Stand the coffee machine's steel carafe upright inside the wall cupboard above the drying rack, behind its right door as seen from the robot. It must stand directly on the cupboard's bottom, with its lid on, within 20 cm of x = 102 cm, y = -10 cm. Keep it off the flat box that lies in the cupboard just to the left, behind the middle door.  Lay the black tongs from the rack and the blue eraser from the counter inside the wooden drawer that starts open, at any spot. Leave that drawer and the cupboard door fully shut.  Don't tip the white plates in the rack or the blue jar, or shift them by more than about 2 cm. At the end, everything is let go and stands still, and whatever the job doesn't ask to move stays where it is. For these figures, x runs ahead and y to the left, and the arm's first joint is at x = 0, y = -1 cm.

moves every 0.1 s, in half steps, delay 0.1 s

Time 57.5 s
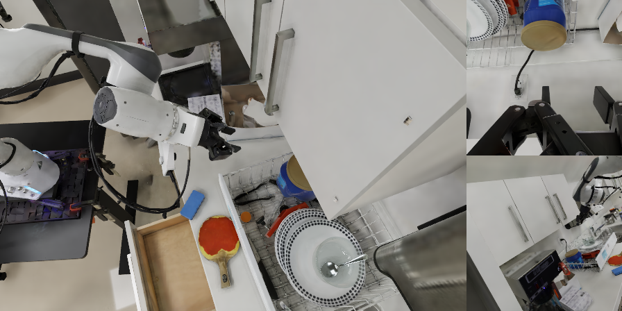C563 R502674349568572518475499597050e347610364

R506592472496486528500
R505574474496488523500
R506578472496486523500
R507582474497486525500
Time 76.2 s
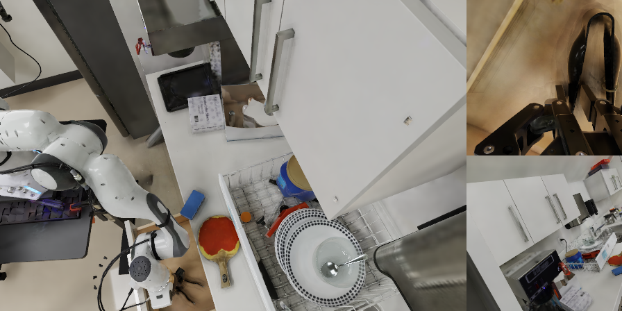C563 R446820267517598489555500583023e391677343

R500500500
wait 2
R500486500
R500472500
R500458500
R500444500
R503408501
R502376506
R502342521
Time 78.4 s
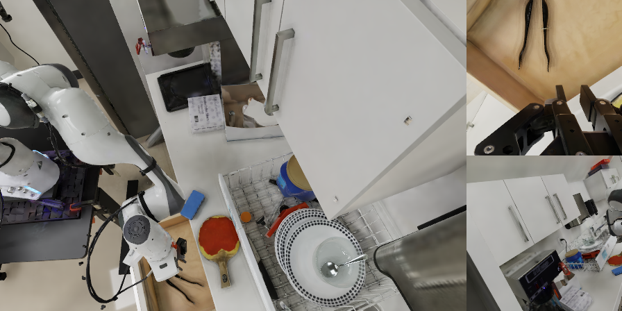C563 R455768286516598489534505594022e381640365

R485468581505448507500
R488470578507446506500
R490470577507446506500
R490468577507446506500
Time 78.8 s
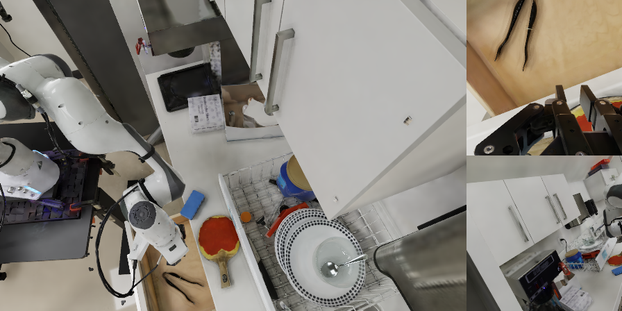C563 R456767297514599492507508599022e379636368

R490468577507446506500
R491468579507446506500
R493468578507446508500
R492468577506446509500
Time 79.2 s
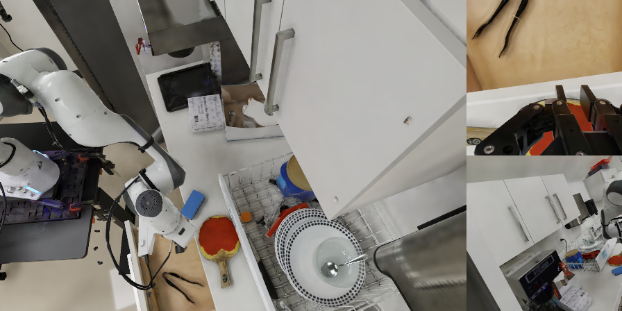C563 R458767307511599495478508597022e377634370

R491468575505446507500
R491468575505446507500
R491468575505446507500
R491468575506446509500
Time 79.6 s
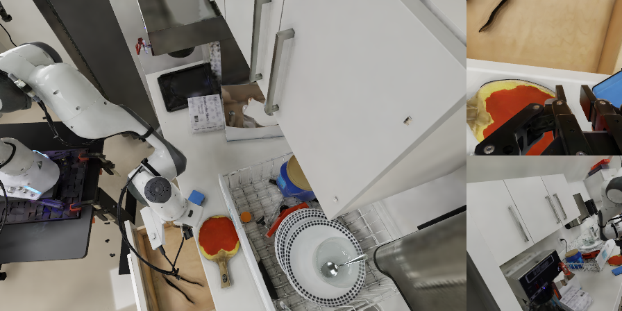C563 R459766317507600496451507587022e375632372

R491468575506446509500
R491468575507446508500
R494468571507448506500
R493468552506462504500
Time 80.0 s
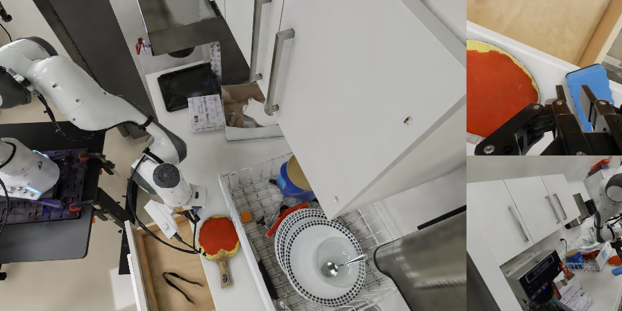C563 R460765328503600498428504569022e374631374

R494468543506468504500
R492470538506472504500
R493470535506476504500
R494470533506480504500
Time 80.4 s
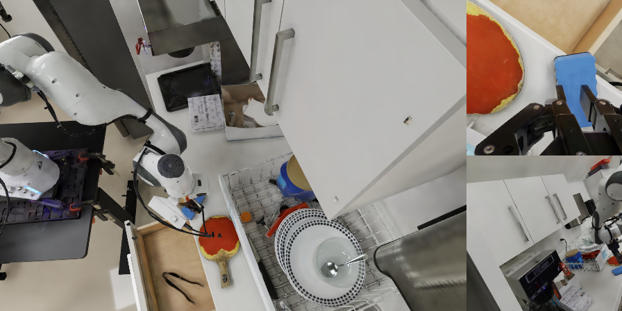C563 R460765333502600498418502557022e373630375

R494470528505484502500
R495470526505486502500
R495470524505486502500
R495470524505486502500
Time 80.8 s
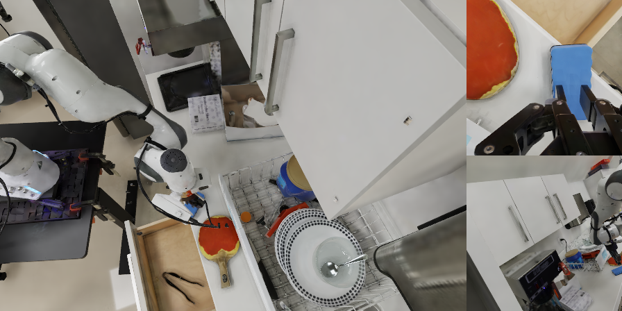C563 R461765337501600498413502550022e373630376

R494470522505488502500
R494470517505492502500
R494470511505496502500
R492470507
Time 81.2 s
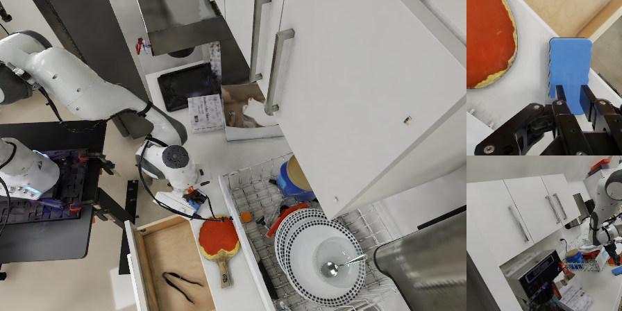C563 R461765339500600498411501545022e372630376

R491472506
R491472504
R491472504
R493474503
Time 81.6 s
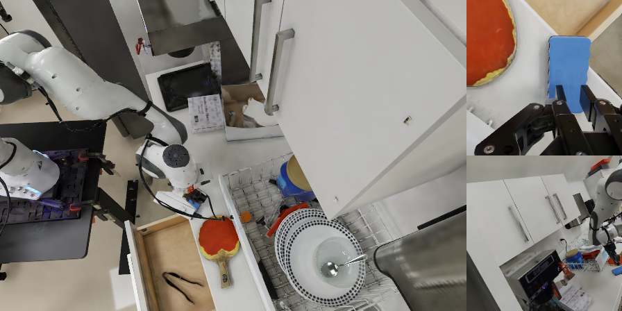C563 R461763340500600499410500545022e372629376

R493480499
R492490497
R492500497
R492506497
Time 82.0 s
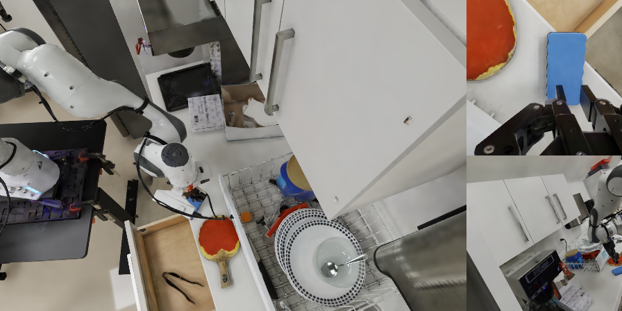C563 R461760340500600500411499545022e370628375

R496506500
R500504500
hold
R504502500
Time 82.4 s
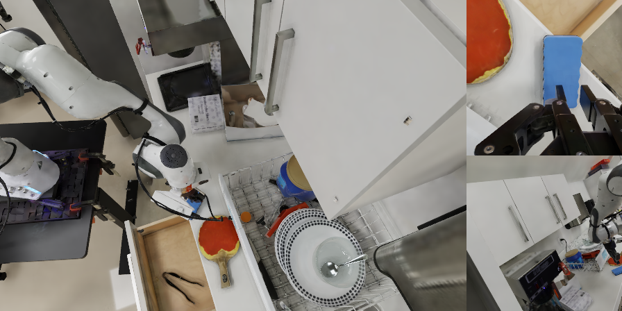C563 R460761340499600500411499545022e370627375

R504502500
R504502500
R504502500
R504502500
R504502500
R504502500
R504502500
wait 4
R500518496500502500540
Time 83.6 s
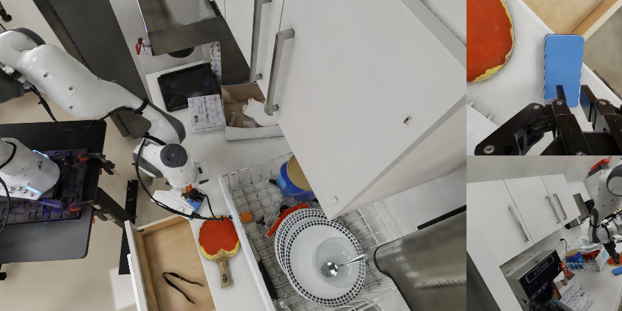C563 R460761340500600500411499545022e371628375

R500534494500502500540
R501556491500504500540
R501568491500504500539
R501558493500504500531
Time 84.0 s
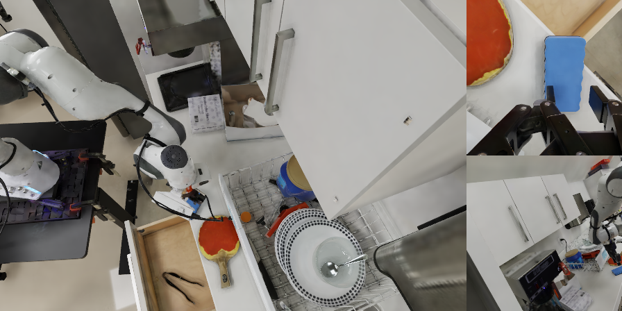C563 R459766339499600500411500545050e372629375

R504552494502502499522
R509544496502502499514
R512538497504502498506
R514534497
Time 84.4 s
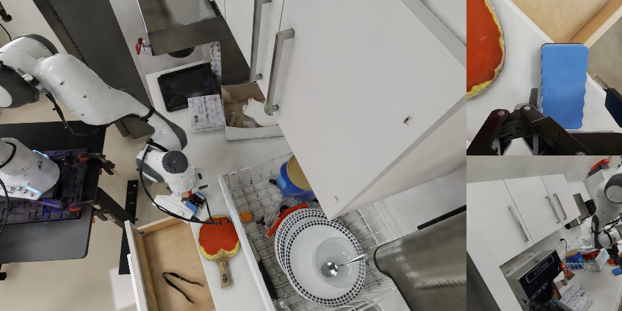C563 R458772339499600499411499546072e375633376

R514530497
R514526497
R514526498
R514526498
